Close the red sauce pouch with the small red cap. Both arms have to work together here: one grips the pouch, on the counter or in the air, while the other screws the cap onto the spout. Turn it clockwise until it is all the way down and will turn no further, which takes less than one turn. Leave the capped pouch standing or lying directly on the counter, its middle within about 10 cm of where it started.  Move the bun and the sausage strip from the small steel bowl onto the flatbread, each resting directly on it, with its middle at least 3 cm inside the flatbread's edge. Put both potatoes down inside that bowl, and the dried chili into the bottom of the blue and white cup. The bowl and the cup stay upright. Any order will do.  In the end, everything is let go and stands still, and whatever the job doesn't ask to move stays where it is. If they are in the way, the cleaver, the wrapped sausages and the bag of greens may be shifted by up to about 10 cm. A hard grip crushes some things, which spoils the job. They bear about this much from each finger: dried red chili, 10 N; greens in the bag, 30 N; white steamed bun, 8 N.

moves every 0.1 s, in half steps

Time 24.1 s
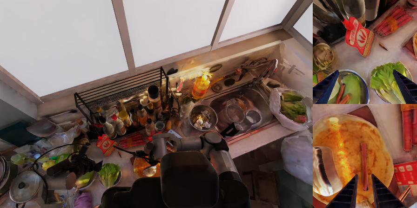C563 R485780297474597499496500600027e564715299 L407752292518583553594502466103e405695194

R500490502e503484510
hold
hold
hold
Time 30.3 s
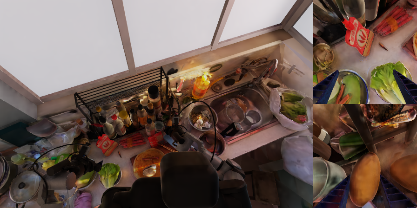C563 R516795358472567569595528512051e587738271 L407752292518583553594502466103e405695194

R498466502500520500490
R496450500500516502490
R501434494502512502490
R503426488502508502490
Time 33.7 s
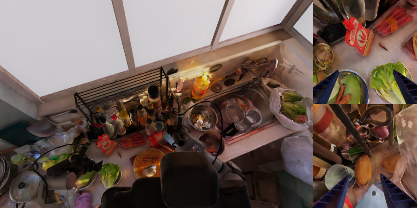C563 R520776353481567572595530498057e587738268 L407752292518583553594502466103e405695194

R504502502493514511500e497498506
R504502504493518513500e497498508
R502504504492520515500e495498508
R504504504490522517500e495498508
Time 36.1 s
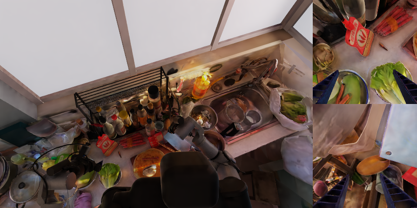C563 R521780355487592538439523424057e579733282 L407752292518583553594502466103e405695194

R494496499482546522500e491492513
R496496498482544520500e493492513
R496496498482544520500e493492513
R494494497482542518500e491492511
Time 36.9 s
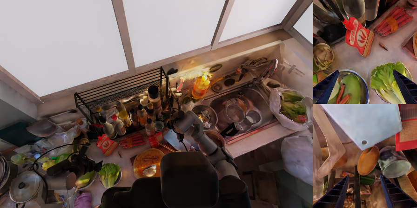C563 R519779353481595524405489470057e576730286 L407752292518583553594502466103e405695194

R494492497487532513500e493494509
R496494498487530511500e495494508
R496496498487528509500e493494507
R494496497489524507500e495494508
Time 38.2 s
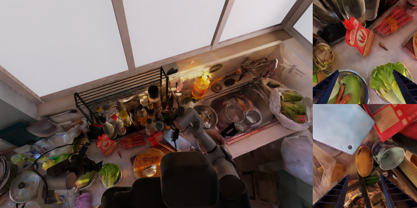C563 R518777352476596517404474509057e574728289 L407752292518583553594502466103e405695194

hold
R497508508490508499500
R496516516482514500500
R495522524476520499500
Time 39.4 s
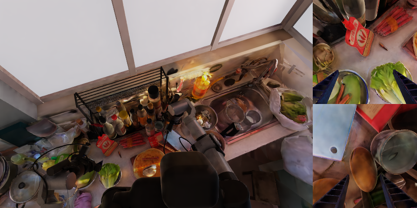C563 R515790359478597495409481536057e557713300 L407752292518583553594502466103e405695194

R498522500e497490506
R498518500e497488506
R506512503
R502512500
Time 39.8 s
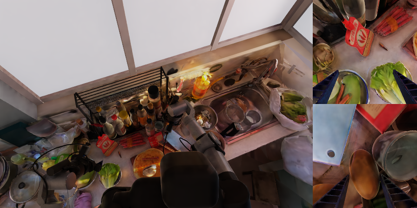C563 R514794359478597495408481536057e557712300 L407752292518583553594502466103e405695194

R498510500
R496512498
R496512500
R498508500
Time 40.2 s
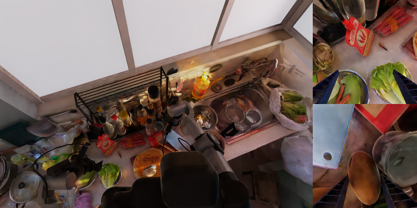C563 R514797359478597495408481536057e555712300 L407752292518583553594502466103e405695194

hold
hold
hold
hold
R498500500500500500460
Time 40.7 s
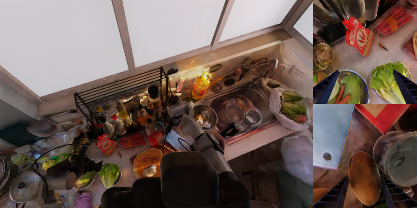C563 R514797359478597495408481535053e555712300 L407752292518583553594502466103e405695194

R500502500500500500460
R500502500500500500460
R500500500500500500460
R500500500500500500460
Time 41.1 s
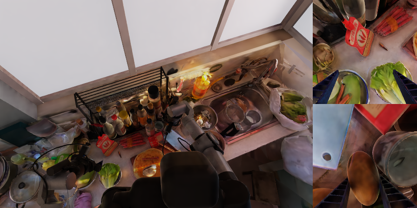C563 R513797359478597495408481535048e555712300 L407752292518583553594502466103e405695194

R504492496500504500490
R509484491500506500490
R511472493
R506464497500504500490
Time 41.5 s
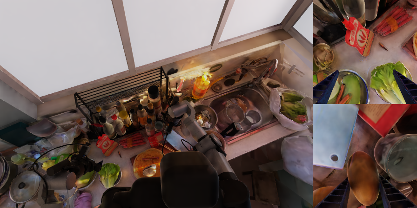C563 R515793357478597495410481538048e560715299 L407752292518583553594502466103e405695194

R504444498
R504430496
R512430485
R519438472
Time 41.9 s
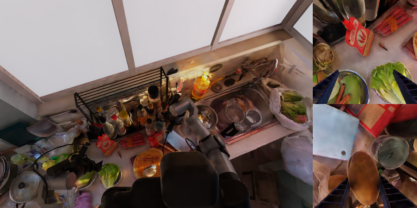C563 R517780354478598495410482539048e564716299 L407752292518583553594502466103e405695194

R514466479
R502486496
hold
hold
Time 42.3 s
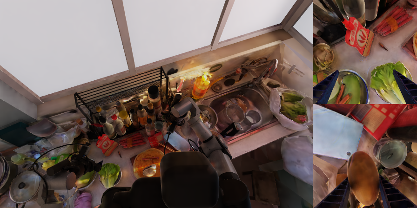C563 R518778353478597496410481539048e567717298 L407752292518583553594502466103e405695194

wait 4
R517500490498490498490
R534500479496480498490
R553504469496474498490
R560504464496470498490
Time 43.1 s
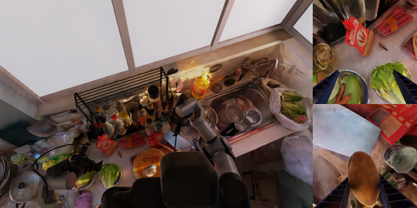C563 R524777349479597491406483528048e572718297 L407752292518583553594502466103e405695194

R547504473496478498490
R543502472496476498490
R552504465494466497490e554484502
R562506464492464495490e560476502
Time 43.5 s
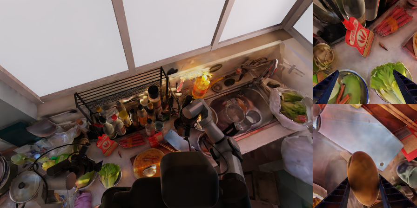C563 R536778341484597482401485506048e582718296 L407752292518583553594502466103e405695194

R562506468495464493490
R556504466494464495490
R560508464492464495490
R562508462492464495490e553472497
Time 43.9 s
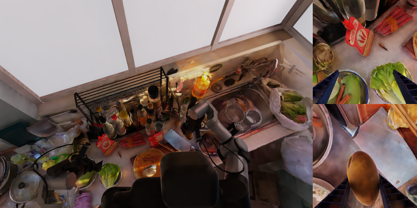C563 R548779334492596474403487480048e591715295 L407752292518583553594502466103e405695194

R562508462492464495490e557466498
R568508465495462493490
R562508464494464497490
R537506476496480498490
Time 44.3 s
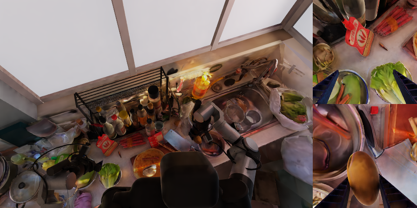C563 R560780328501595470410488459048e600711294 L407752292518583553594502466103e405695194

R537506476496480498490e532470499
R552506467494468497490e541460496
R544504479497478494490
R535504477496478498490
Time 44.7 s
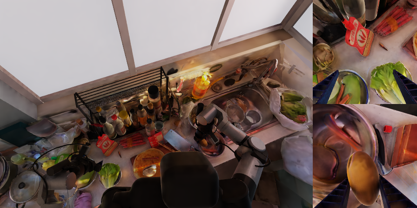C563 R569781322508594468418488444048e606705292 L407752292518583553594502466103e405695194

R549504471494468497490
R560510466492464495490e531466493
R552512469492464495490e524462499
R549518475494472495490
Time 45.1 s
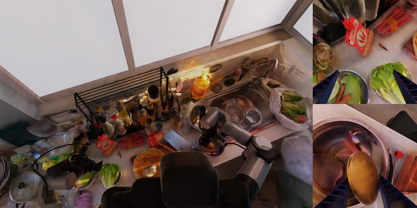C563 R579783316518592467434486426048e611701291 L407752292518583553594502466103e405695194

R543526472496478498490
R530546481498488498490
R515562490e494512499
R505552494e489508505
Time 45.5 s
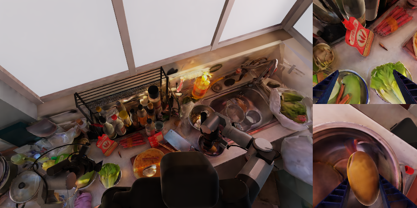C563 R584792313521592467439486422048e612702289 L407752292518583553594502466103e405695194

R504532498
R500514504
R500506502
R502502500500500500514
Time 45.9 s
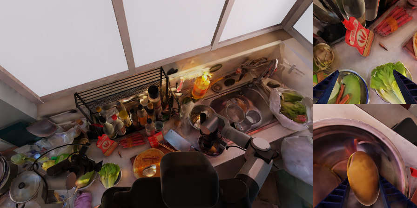C563 R584795313521592467439486422049e612703289 L407752292518583553594502466103e405695194

R502502500500500500510
R502502500500500500508
hold
hold
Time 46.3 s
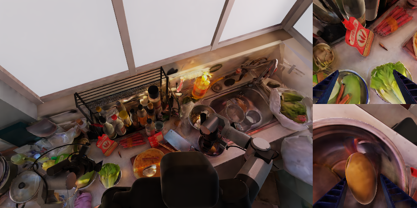C563 R584795313521592467439486422058e612703289 L407752292518583553594502466103e405695194

hold
R498470504
R493440509
R488424521
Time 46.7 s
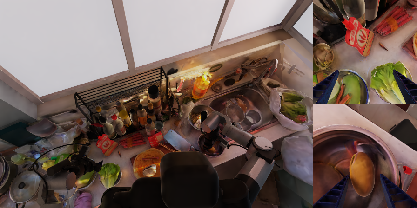C563 R584788314522591466439485422058e613700290 L407752292518583553594502466103e405695194

R488424519
R493454511e501466512
R495484508e499478508
hold
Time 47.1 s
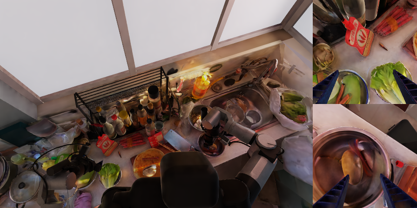C563 R583780315521592467439486422058e613695292 L407752292518583553594502466103e405695194

hold
hold
hold
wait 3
R473482507511502511515
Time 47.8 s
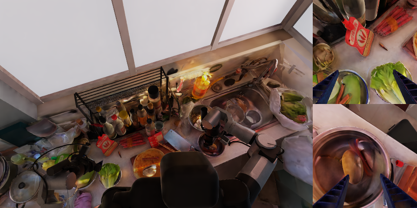C563 R583780316521592467439486422058e613694292 L407752292518583553594502466103e405695194

R450466517524502523515
R440458520529502529509
R440460516527502529500
R442458518527502529500
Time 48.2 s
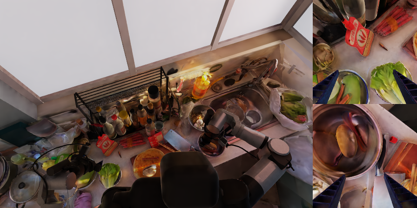C563 R570772320500599487439490421072e621688285 L407752292518583553594502466103e405695194

R440458518529502529500
R465476508520454518500
R490494499511404507500
R500500500510392503500
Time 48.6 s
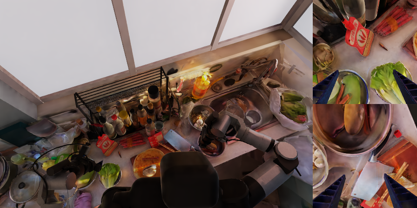C563 R564767322491600497481495402072e624686282 L407752292518583553594502466103e405695194

R502500502510392503500
R500500502510392503500
R500500504510392503500
R500500502510392501500
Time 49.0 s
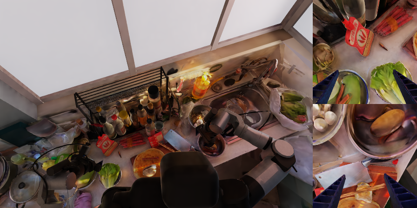C563 R564767322491600497560503420072e622687284 L407752292518583553594502466103e405695194

R500502500510392501500
R500502502510392503500e487516513
R500500502510392503500e487516511
R498500502510392503500
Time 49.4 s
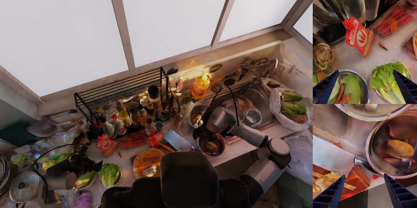C563 R564767322491600498599508490072e620689287 L407752292518583553594502466103e405695194

R498500502510392503500
R498500500510392503500
R500500500512392501500
R500500500512390501500
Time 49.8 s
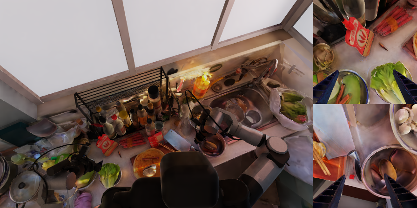C563 R564767322491600498574508566072e618688288 L407752292518583553594502466103e405695194

R500500500510390503500
R482500518514434505500
R464500534515476510500
R451502547519486512500
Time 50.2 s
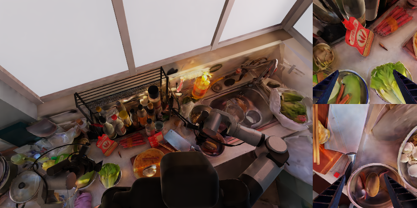C563 R559767326486599504541502591072e618689289 L407752292518583553594502466103e405695194

R450504557521486514500
R459504546517488512500e492524503
R467512547515492510500e488528503
R464518555515490512500
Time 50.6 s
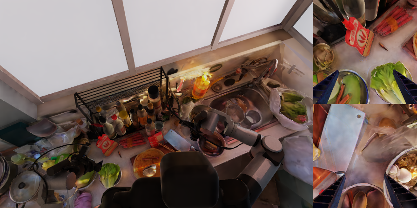C563 R550769337477596515532493594072e615693290 L407752292518583553594502466103e405695194

R468518555513490511500
R474520556511492509500
R478524554511494507500
R483524544509496507500
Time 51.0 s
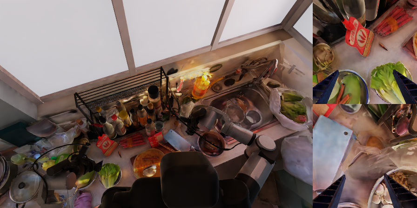C563 R545772348469593522527486595072e612697292 L407752292518583553594502466103e405695194

R486520533506496505500
R494512519
R496510518504498502500
R494510521504496502500
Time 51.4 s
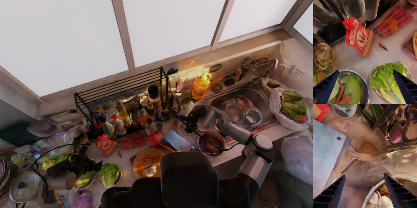C563 R543775352467591524525484595072e610699292 L407752292518583553594502466103e405695194

R496514518504498502500
R497510514
R499510510
R497508510502498500500
